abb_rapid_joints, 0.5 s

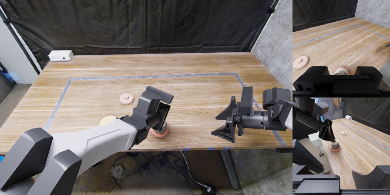R joints -18 87 56 -38 -59 -65, 327 -223 121, 44 76 -48, 87 -50 0, 74. L joints -34 99 57 9 0 0, 384 -13 91, 69 -47 -55, -56 -83 0, 23. Camera 15 49 626, 68 -2 -73, -4 -100 -1
T_ROB_R: MoveAbsJ [-17.5,87.5,56.4,-37.5,-59.1,-65.3], vmax, fine, tool0;
T_ROB_R: g_MoveTo 73.9;
T_ROB_L: MoveAbsJ [-34.4,99.5,57.4,8.8,-0.3,-0.1], vmax, fine, tool0;
T_ROB_L: g_MoveTo 22.8;

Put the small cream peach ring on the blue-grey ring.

T_ROB_L: MoveAbsJ [-34.3,99.8,57.3,8.5,0.0,0.1], vmax, fine, tool0;
T_ROB_L: g_MoveTo 39.8;
